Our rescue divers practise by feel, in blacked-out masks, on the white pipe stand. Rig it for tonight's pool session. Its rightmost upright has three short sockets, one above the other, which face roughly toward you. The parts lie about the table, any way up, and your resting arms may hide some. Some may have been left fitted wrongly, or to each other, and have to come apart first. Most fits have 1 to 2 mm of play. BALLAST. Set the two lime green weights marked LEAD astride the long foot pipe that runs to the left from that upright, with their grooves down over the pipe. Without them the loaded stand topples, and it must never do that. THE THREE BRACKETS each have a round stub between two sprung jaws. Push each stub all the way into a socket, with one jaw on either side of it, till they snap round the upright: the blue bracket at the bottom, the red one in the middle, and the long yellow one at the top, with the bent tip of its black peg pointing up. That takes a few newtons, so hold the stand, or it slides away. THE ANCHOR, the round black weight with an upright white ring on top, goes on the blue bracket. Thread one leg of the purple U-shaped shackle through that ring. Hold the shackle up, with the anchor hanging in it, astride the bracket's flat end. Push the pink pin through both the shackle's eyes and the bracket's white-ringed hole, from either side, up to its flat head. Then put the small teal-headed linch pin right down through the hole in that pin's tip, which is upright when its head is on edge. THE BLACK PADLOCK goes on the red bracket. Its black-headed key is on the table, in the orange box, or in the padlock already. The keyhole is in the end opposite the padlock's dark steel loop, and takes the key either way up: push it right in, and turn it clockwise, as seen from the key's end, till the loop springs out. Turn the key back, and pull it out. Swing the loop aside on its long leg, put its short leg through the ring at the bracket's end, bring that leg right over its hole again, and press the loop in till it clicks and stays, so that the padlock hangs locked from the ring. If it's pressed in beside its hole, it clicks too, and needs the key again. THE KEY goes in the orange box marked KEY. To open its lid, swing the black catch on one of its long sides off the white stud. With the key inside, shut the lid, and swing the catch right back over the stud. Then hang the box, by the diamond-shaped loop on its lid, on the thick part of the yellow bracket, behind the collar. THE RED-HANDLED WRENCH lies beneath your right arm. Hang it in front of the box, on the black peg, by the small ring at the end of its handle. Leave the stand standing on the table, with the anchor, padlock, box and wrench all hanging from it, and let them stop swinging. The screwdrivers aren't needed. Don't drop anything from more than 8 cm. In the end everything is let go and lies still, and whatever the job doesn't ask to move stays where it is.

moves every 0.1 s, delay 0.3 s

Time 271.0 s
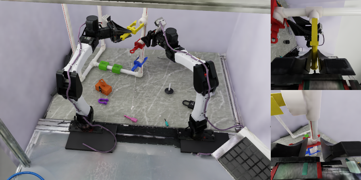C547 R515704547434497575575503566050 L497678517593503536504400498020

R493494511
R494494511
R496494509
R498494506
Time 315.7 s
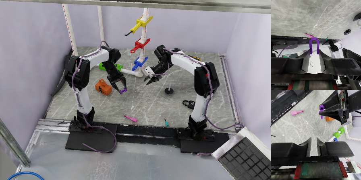C547 R515748493427566483444457571021 L486757484543587475586469540033

L535470505505517466490
L530475503505513472490
L528483500505510477490
L526488497505507482490
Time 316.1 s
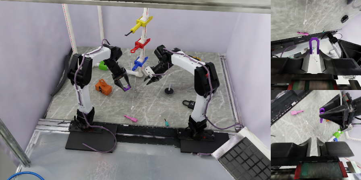C547 R515748493427566483444457571021 L493752486556576468582451528033

L526492496504505484490
L524495495503504486490
L521496495501503487490
L520496494500502489490
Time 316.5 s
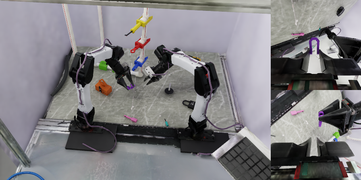C547 R515748493427566483444457571021 L497751486562571466578442521033

L519495494500502489490
L519496494499502489490
L517496494499502490490
L515494495499501490490
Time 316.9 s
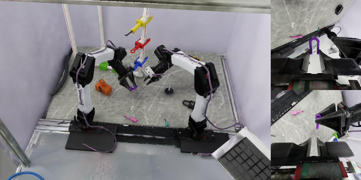C547 R515748493427566483444457571021 L501753485563570467577439519033

L513493496499501490490
L511492495498501491490
L511491496498502491490
L510490495498502491490
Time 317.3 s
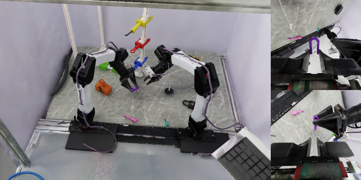C547 R515748493427566483444457571021 L502754485564569467577438518033

L510490495498502491490
L509491495499502492490
L507493496499501493490
L504494497499501495490
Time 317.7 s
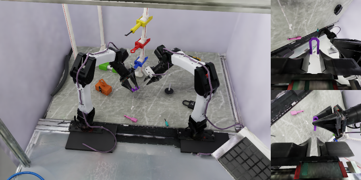C547 R515748493427566483444457571021 L503754485565568466575437518033

L502495499
L500496500
L500498500
L499499501
